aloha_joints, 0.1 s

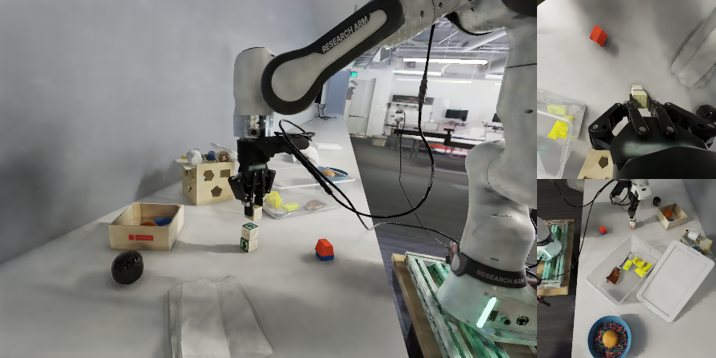R joints 4 5 3 -124 2 126 31, 524 70 106, -8 4 -100, 42 91 0, 30. Camera 357 616 358, 23 -93 -29, -96 -27 8
[0.067, 0.087, 0.048, -2.171, 0.042, 2.198, 0.533, 0.34]

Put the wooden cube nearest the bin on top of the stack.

[0.070, 0.123, 0.048, -2.154, 0.042, 2.210, 0.562, 0.00]
